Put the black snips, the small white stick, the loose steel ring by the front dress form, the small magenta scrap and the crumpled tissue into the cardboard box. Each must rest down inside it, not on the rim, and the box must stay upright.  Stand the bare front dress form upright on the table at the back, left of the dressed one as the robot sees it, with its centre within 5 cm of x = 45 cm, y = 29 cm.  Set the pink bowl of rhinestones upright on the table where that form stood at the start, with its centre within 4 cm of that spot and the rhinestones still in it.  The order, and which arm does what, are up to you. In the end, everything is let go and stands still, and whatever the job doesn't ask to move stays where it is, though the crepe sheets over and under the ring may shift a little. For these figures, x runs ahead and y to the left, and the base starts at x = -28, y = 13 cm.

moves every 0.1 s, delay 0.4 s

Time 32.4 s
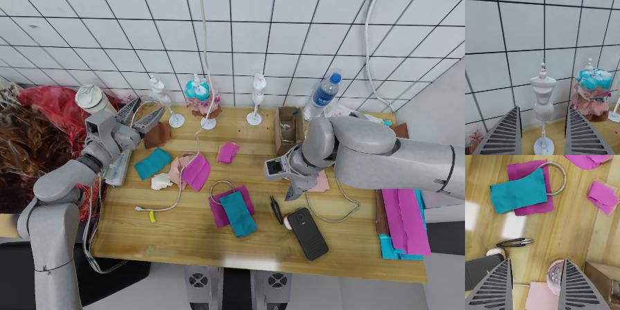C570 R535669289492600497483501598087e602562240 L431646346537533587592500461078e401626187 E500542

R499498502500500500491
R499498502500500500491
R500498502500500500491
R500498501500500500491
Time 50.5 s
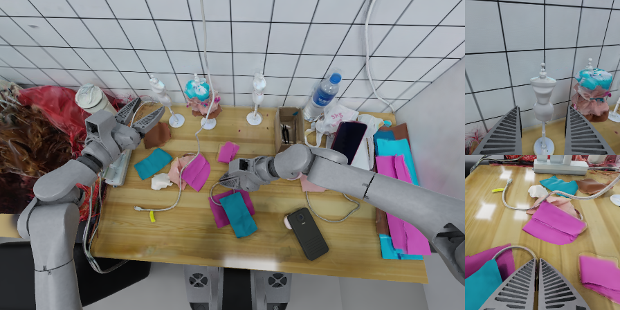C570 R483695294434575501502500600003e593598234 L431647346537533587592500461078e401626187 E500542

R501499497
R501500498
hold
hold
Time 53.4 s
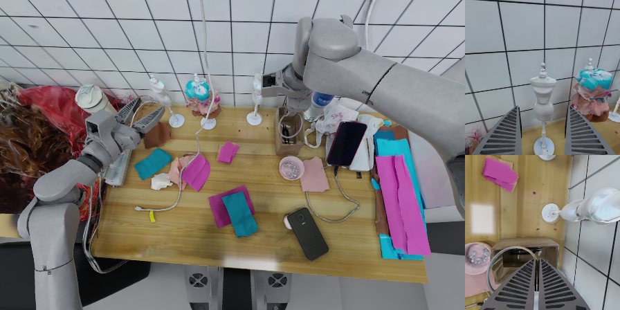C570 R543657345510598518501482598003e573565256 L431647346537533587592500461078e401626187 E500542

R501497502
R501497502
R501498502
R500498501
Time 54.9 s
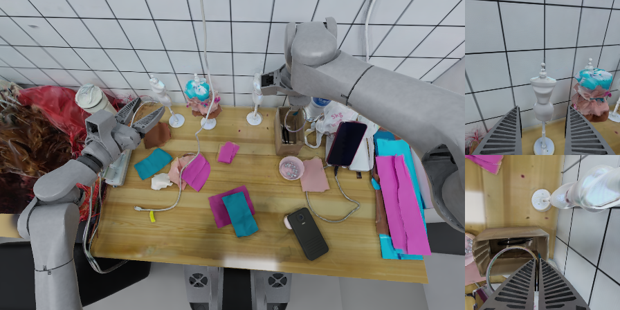C570 R546660348516596521501478598003e568567257 L431647346537533587592500461078e401626187 E500542

R497534497
R497529497
R497524496
R497514496499499501514
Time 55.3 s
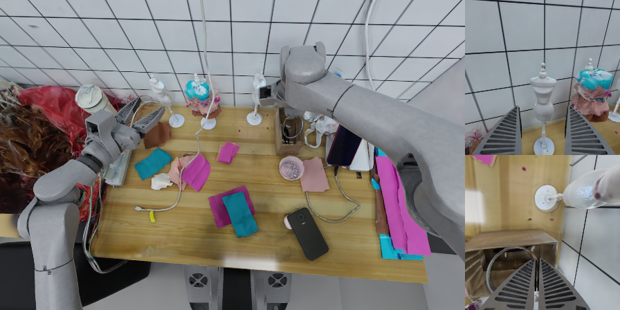C570 R546673348516596521501478598003e566574256 L431647346537533587592500461078e401626187 E500542

R497508497499499501512
R497504498499500501506
R498504498
R497503497
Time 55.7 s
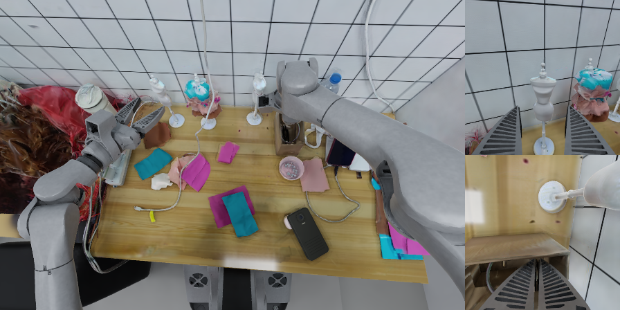C570 R546682348516596521501479598005e562580255 L431647346537533587592500461078e401626187 E500542

R497503497
R499503498
R500502499
hold
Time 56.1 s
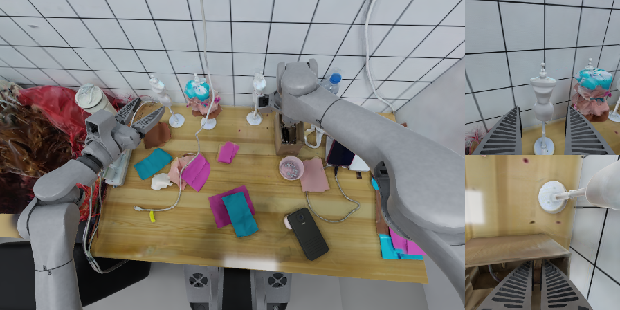C570 R546683348516597521501479598013e562581255 L431647346537533587592500461078e401626187 E500542

hold
hold
R499486500
R499472500
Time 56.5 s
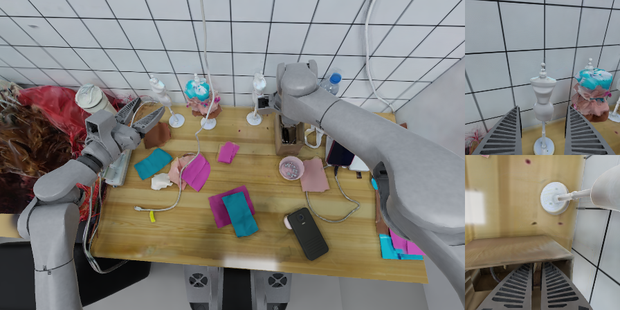C570 R545683348515597520501480598013e562580255 L431647346537533587592500461078e401626187 E500542

R503460503
R504456504
R498464499502506503505
R491473494503511507505
R479481483506521514516
R470485474508529520514
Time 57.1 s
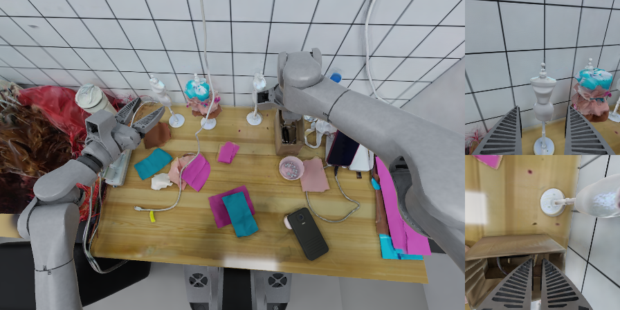C570 R544673347515597519500481598013e566575256 L431647346537533587592500461078e401626187 E500542

R481498471505525515513
R492511474503519510508
R490514479502514507508
R493508486503512505505
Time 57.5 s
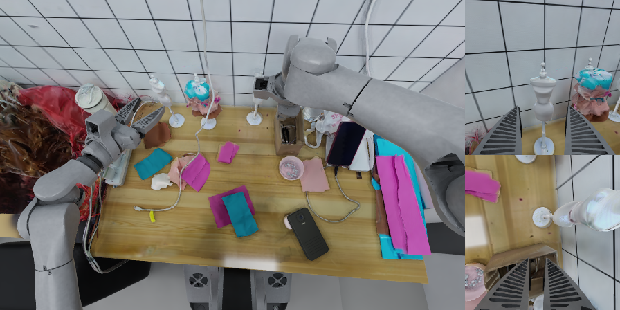C570 R531660342499596527531475592029e573572255 L431647346537533587592500461078e401626187 E500542

R490503492504513506507
R489506491504513506506
R487513488504514506508
R484518486503514507506
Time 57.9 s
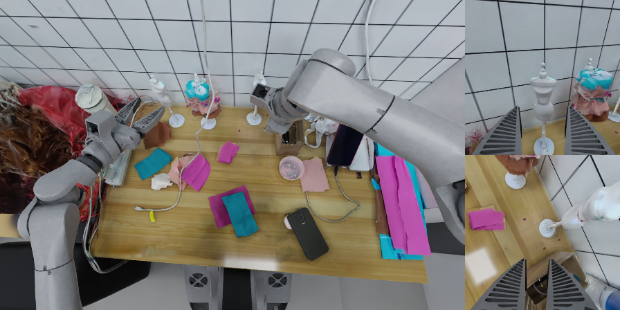C570 R526663334493595531551477583038e578579252 L431647346537533587592500461078e401626187 E500542

R475528482504518510511e507534481
R465531482507523512509e509534478
R472523489507521510509
R475523488505516509506
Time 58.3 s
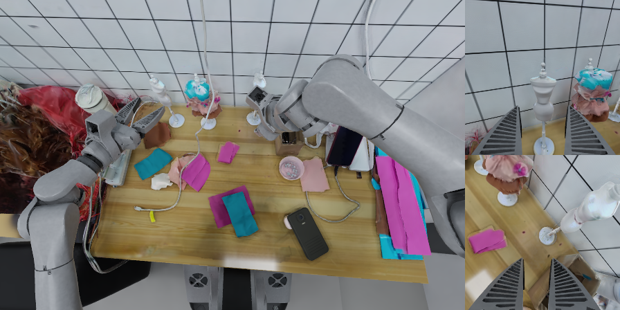C570 R519663333490591540569478569046e579586249 L431647346537533587592500461078e401626187 E500542

R477522488504514507507
R481507501507515507505e507457521
R481492515511515507507
R477493512511514507505
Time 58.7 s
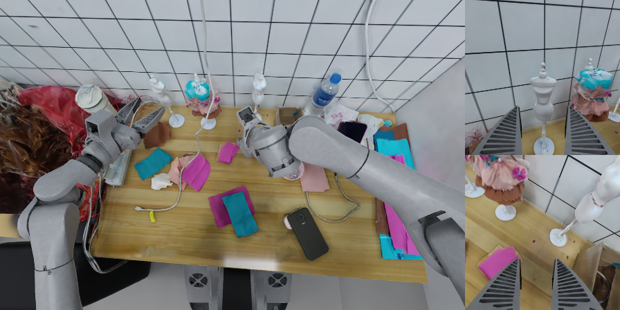C570 R507674326490586550588484545058e581597242 L431647346537533587592500461078e401626187 E500542

R475498507511515506508e458458530
R474499507511516506506e442465528
R471498509514518506510e422478520
R470501505516520505508
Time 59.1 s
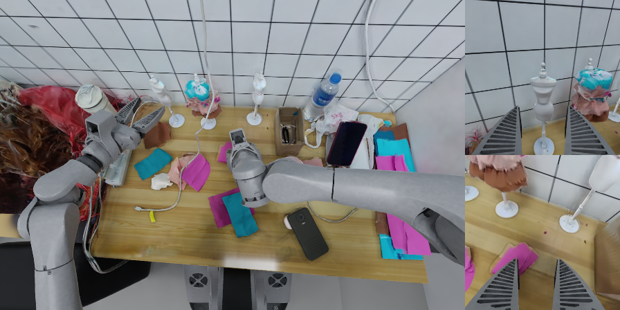C570 R500684321494582557596490525065e580587247 L431647346537533587592500461078e401626187 E500542

R473501502514516503508
R481506496510513502505
R490504497505507501500
R493501497e486501496
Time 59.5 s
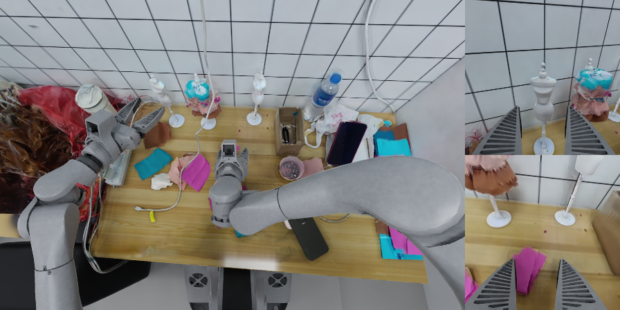C570 R494689322506572569600496496075e559578255 L431647346537533587592500461078e401626187 E500542

R502501499
R501497502
R502497503
R502498503
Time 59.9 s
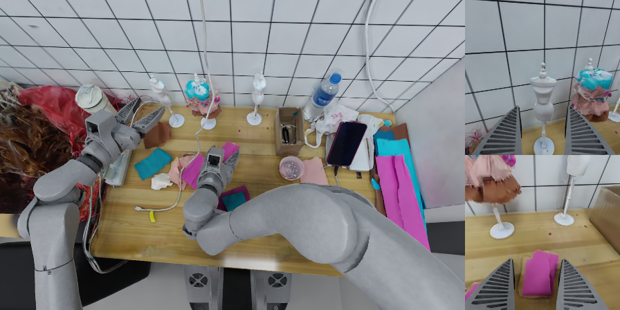C570 R488690322515564575598500480081e538582253 L431647346537533587592500461078e401626187 E500542

R502499502
hold
hold
hold
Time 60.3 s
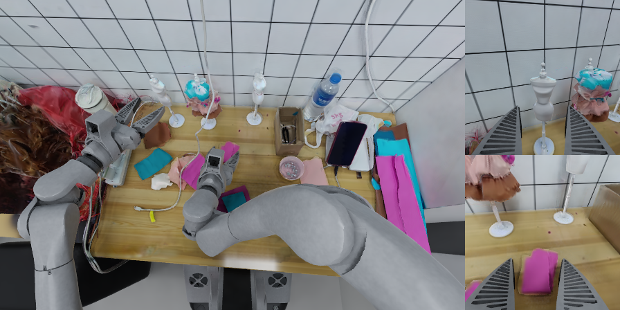C570 R488690321515564575598500480081e537582253 L431647346537533587592500461078e401626187 E500542

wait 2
R499504500
R499507500
R499510498
R499511496e493503497
R499510496e493502497
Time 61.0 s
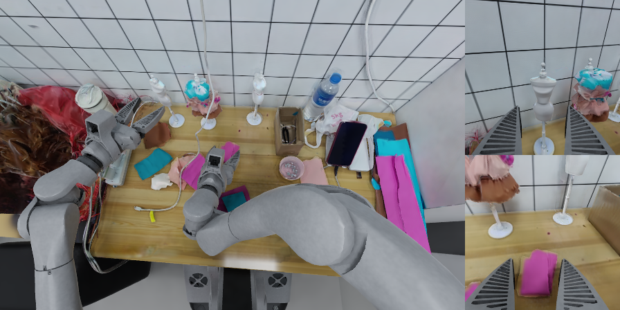C570 R489690322516564575598500480081e537581253 L431647346537533587592500461078e401626187 E500542

R496506499501499500500
R498506500
R498506497
R498504497499499500495
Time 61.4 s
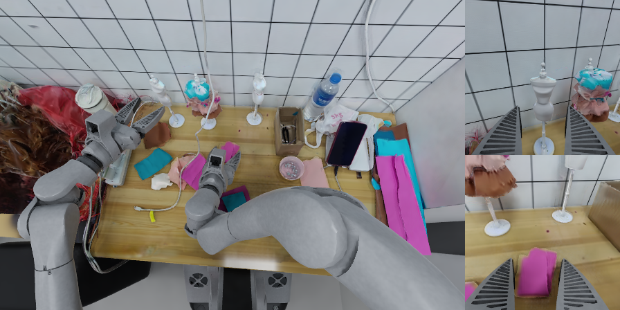C570 R489693322516564575598499480081e536583252 L431647346537533587592500461078e401626187 E500542

R498503498499499500495
R499503498500500500492
R499502498500500500492
R499502497499500500492
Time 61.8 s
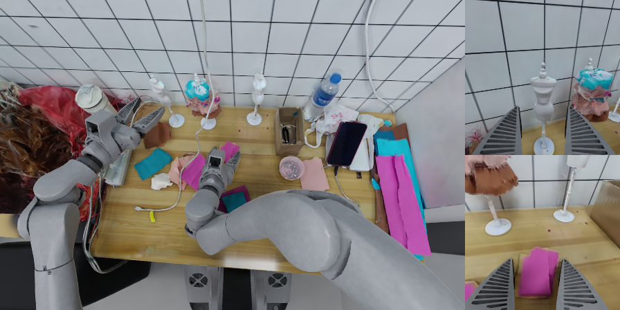C570 R489694323516563576598499480080e535584251 L431647346537533587592500461078e401626187 E500542

R499501498500500500492
R499501499500500500492
R499501499500500500492
R500500500500500500492
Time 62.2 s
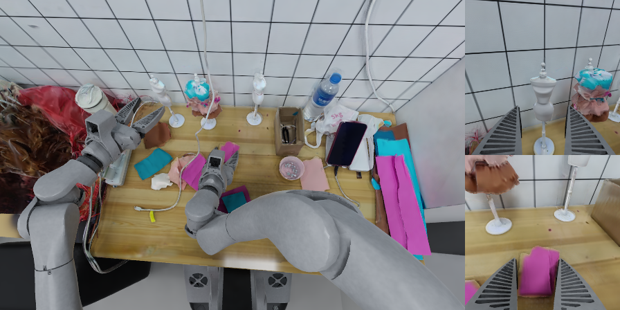C570 R488695323516563576598499480068e535584251 L431647346537533587592500461078e401626187 E500542

R500500500500500500492
R500500500500500500495
R502494500496493499490
R505489501492487499490
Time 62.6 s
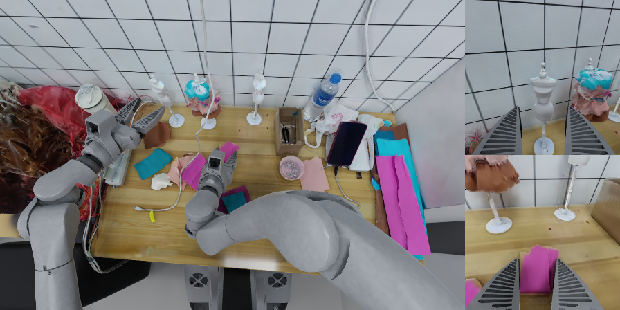C570 R488695322515564576598499481060e535584251 L431647346537533587592500461079e401626187 E500542

R515478506488482496490
R521469510487479494490
R527462514488478492490
R531461514488478490490
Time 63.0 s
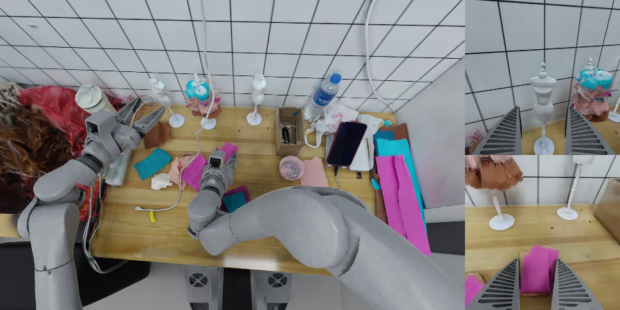C570 R488695321511567574599498487060e539579253 L431647346537533587592500461079e401626187 E500542

R534459515489477488490
R536456515490477486490
R539455516490476484490e514454488
R540456516491475484490e508464489
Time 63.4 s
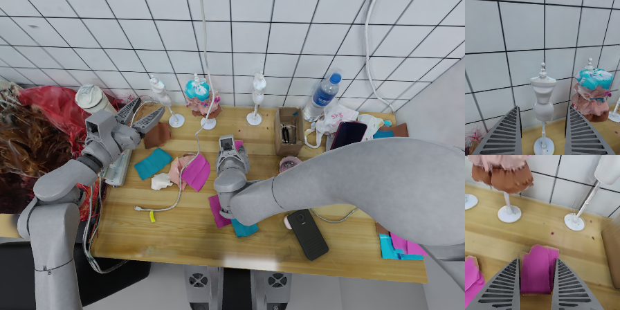C570 R496686322496580560597489520060e555555258 L431647346537533587592500461079e401626187 E500542

R545460516491476484490
R546462517491475483490
R545467518491474483490
R545473518491473484490
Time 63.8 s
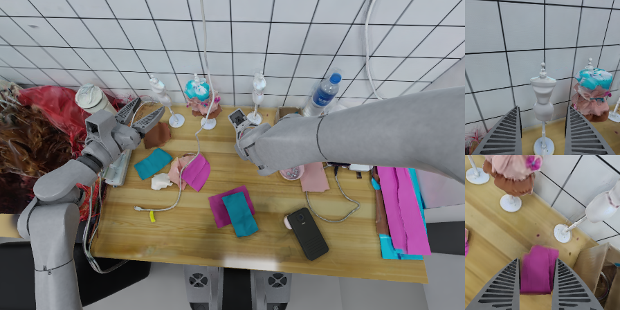C570 R509671326495590544579477556060e562534255 L431647346537533587592500461079e401626187 E500542

R544480518490473484490e501506502
R541485520490473485490e503515506
R535498513491479488490
R523505509494484491490
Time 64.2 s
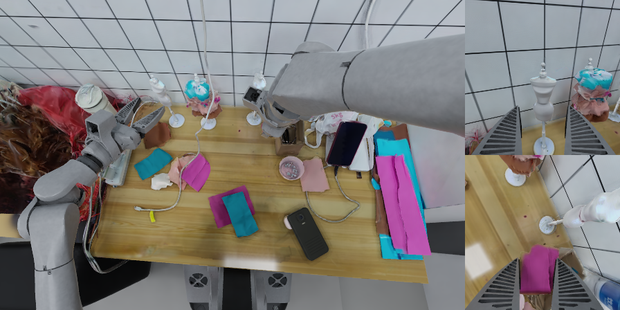C570 R529658332503595530544472585060e560526253 L431647346537533587592500461079e401626187 E500542

R508505504497491496490
R500503500e505506502
Re505504501
R502501497
